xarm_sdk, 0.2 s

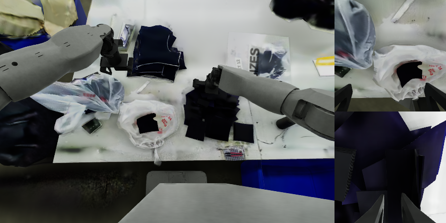R 622 -170 88, 15 0 -99, 98 -10 15, 21. L 595 283 313, 1 -1 -100, -1 -100 1, 90. Base. Head 0 69. Camera 159 62 955, 36 1 -93, 0 -100 -1
right.set_servo_cartesian([622.5, -170.3, 88.2, 171.5, -1.0, 84.4])
right.set_gripper_position(199)
left.set_servo_cartesian([594.9, 283.3, 312.9, 179.6, -0.7, -0.4])
left.set_gripper_position(845)
base.move(0.0, 0.0, 0.0)
head.move(0.0, 69.0)

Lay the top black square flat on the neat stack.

right.set_servo_cartesian([620.3, -173.3, 82.8, 173.2, -0.4, 83.4])
right.set_gripper_position(208)
left.set_servo_cartesian([594.9, 283.2, 312.8, 179.6, -0.8, -0.5])
left.set_gripper_position(844)
